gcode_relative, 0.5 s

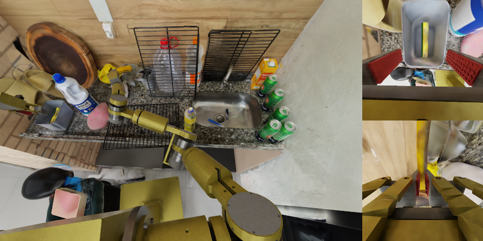R 755 14 329, 87 26 -41, -39 -12 -91, 8. L 566 407 299, 20 -2 -98, -12 -99 -1, 81. Base. Camera 94 -281 916, 46 -5 -88, -14 -99 -2

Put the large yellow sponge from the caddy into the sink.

T1 G91 G1 X-26.6 Y6.2 Z2.8 A0.1 B0.1 C0.1 S5.4
T2 G91 G1 X0.0 Y0.0 Z0.0 A0.0 B0.0 C0.0 S82.6
